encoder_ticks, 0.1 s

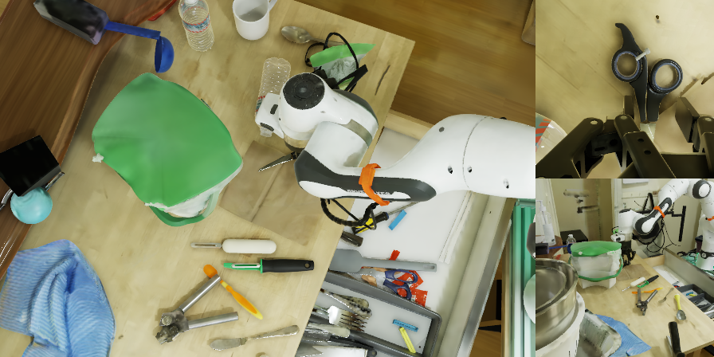R joints -19 27 -4 -102 1 129 -49, 604 -242 19, -2 0 -100, -44 90 1, 42. Camera 614 158 1310, 4 -25 -97, -99 -11 -1
1837,2360,2007,888,2064,3512,1485,42

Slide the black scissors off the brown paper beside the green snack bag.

1837,2382,2009,896,2066,3535,1485,42
